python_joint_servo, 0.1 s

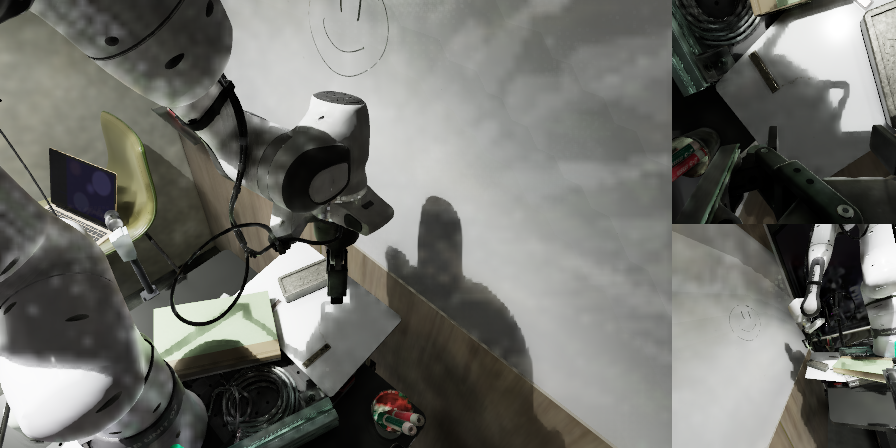R joints -9 -9 6 -159 -9 144 46, 353 -32 156, -11 -8 -99, 66 74 -14, 77. Camera 31 -362 757, 50 51 -70, 71 -70 0
arm.servo_j([-0.166, -0.153, 0.113, -2.776, -0.152, 2.507, 0.807])
arm.gripper.move(0.077)

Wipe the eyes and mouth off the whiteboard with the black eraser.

arm.servo_j([-0.104, -0.039, 0.087, -2.665, 0.082, 2.426, 0.479])
arm.gripper.move(0.078)
